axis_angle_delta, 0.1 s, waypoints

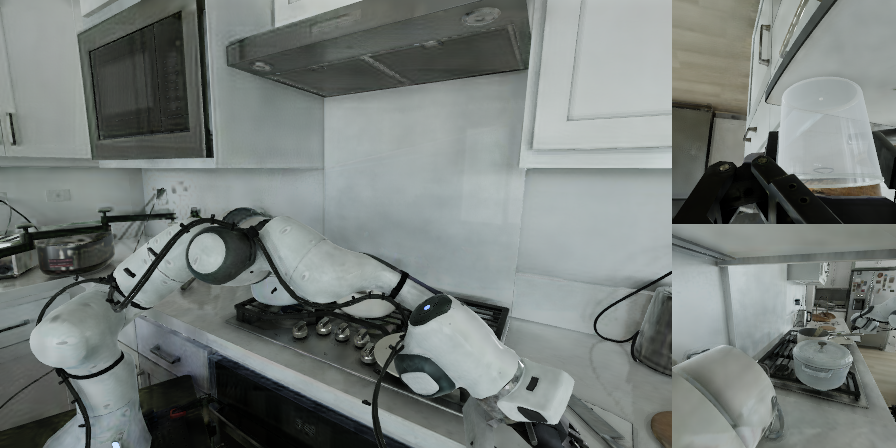R 589 -690 42, 46 -57 -69, 78 63 0, 66. Camera 69 -796 477, 54 83 -17, 84 -55 0

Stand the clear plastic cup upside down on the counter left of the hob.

position: -0.6 0.6 2.1; rotation: -0.25 -0.56 -0.79 0.4; gripper: 6.6
